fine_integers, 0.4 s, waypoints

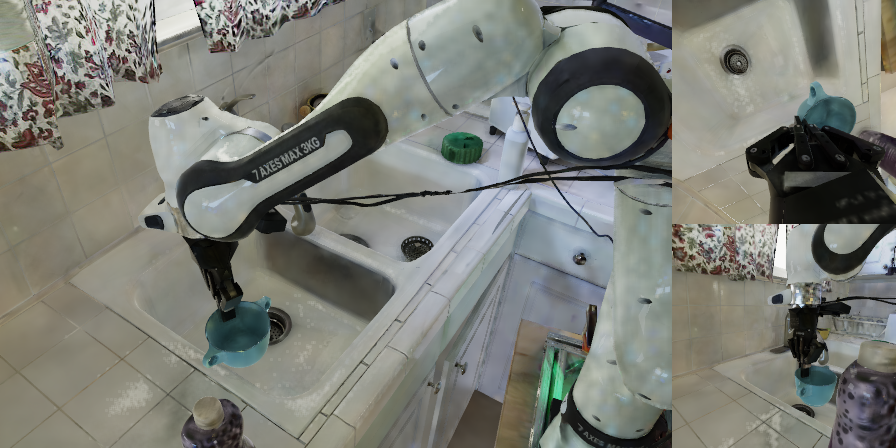R 581 102 82, -10 6 -99, -82 57 11, 5. Camera 194 579 733, 30 -72 -62, -92 -39 0
58094,10192,8216,14261,-27285,-1483,487

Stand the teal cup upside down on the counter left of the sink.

59021,19469,7326,18645,-24290,-1517,0
